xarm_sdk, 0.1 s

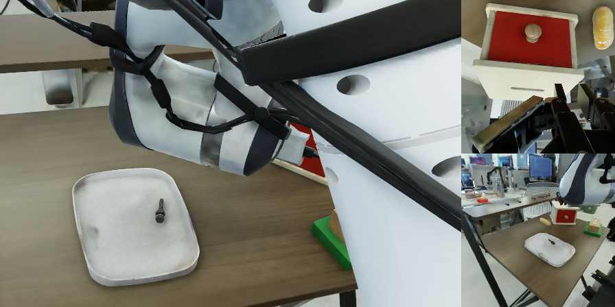R 673 -65 150, 64 -35 -68, 46 89 -2, 22. Camera -97 213 690, 74 -22 -63, -17 -98 15
arm.set_servo_cartesian([672.6, -65.2, 150.4, -178.1, 46.9, 153.7])
arm.set_gripper_position(213)

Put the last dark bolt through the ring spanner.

arm.set_servo_cartesian([639.9, -28.9, 151.5, -179.4, 45.7, 156.7])
arm.set_gripper_position(210)
